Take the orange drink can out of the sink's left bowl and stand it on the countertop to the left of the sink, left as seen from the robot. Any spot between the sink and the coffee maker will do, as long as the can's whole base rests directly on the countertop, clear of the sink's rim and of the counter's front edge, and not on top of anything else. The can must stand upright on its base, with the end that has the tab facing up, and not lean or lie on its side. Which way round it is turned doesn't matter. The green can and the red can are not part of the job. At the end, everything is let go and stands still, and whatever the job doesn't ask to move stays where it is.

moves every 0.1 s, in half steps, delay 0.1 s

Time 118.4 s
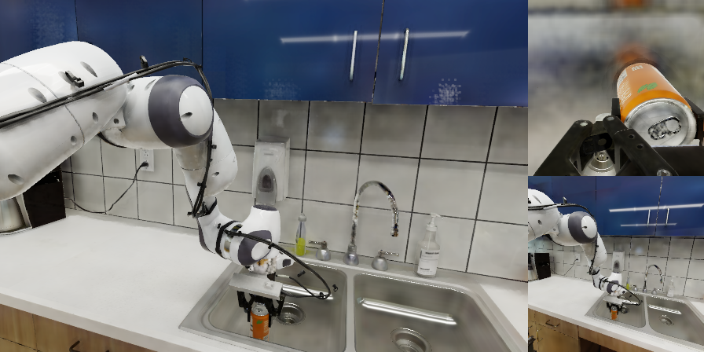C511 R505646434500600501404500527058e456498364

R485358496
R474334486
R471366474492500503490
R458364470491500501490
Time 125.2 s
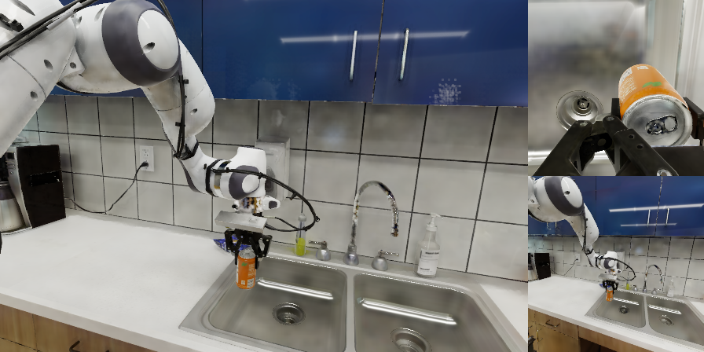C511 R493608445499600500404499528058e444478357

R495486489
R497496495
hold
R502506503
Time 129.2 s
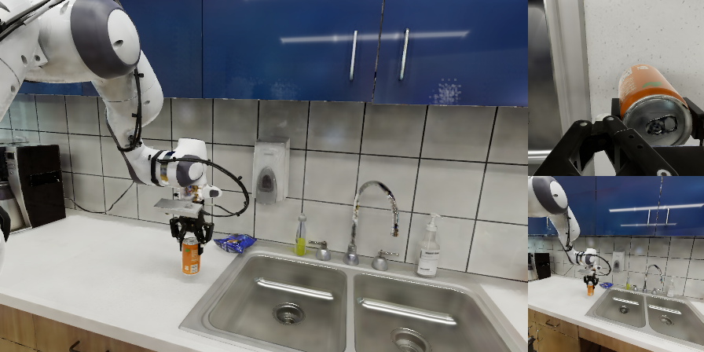C511 R446606458499600499404499527058e427476360

R463536496
R482540495
R493536497
R497528499
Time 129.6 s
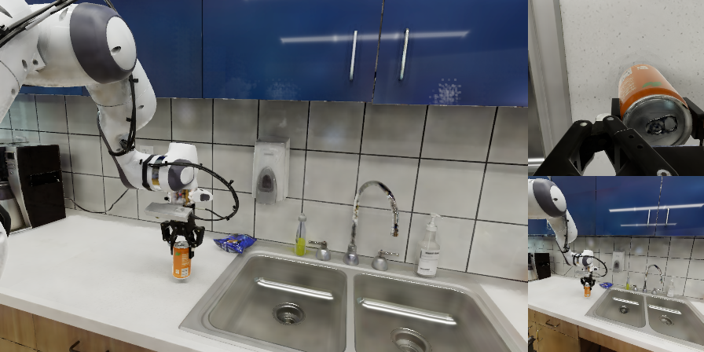C511 R442611458499600498404500527058e425478362

R497522499
R496518501
R497516502
R497516502
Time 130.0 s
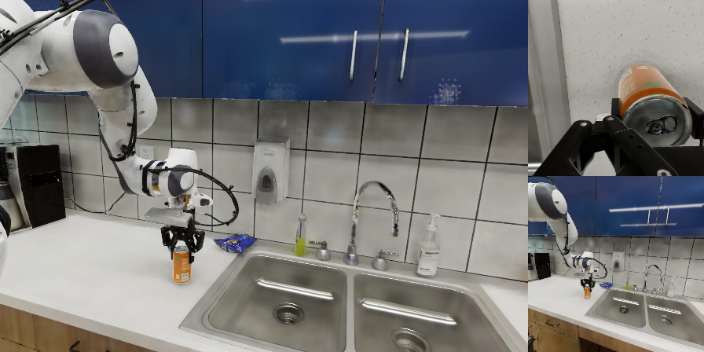C511 R442613458499600498404500527058e426479363

R495516503
R495516503
R495518503503502498529
R494518502503502498529
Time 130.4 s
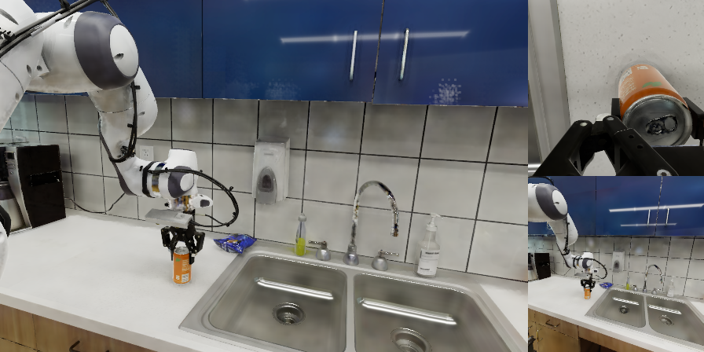C511 R442614458499600498404500527058e426480363

R494516502503502498529
R496512501502500499523
R494488499502500499514
R494468499502500499506
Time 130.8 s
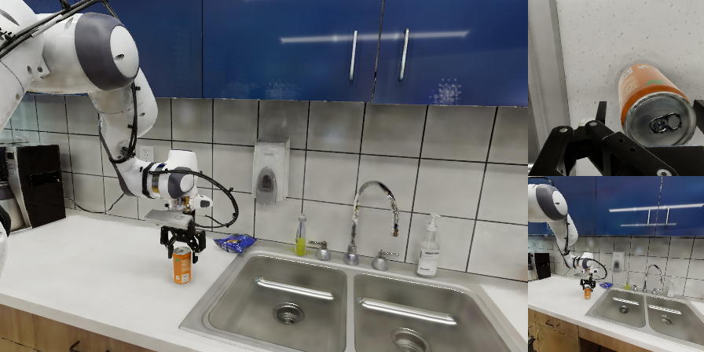C511 R443614458500600499404500527087e425479363

R493432497
R493400493
R493380486
R492370481
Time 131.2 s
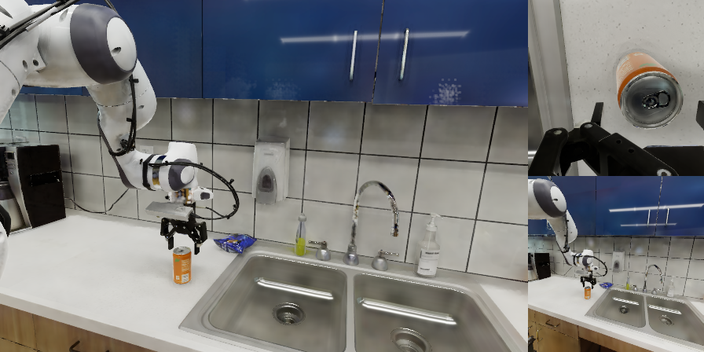C511 R443604461500600501404499527087e425476360

R493408476
R495448474
R497484473
R497506473
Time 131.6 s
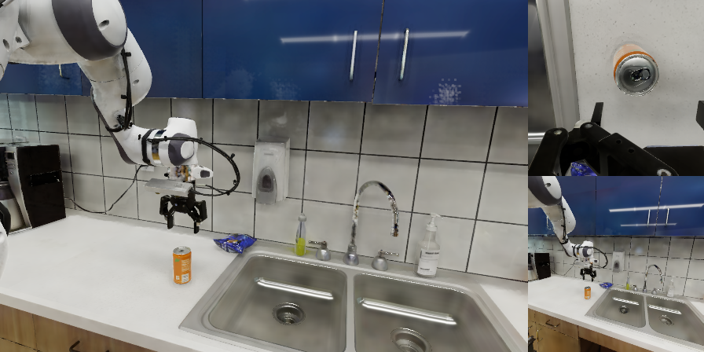C511 R442591461499600502404499527087e425470355

R497510473
R498508475
R496506479
R496500486
